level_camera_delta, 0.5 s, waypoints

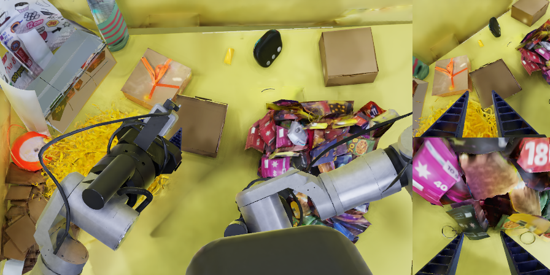R 124 1109 67, 14 98 16, 76 0 -65, 62. L -68 967 228, 37 67 64, 81 10 -57, 40. Camera 1122, 0 98 20, 100 0 0

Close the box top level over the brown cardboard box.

R510500504500500500502 L501499500500499500501
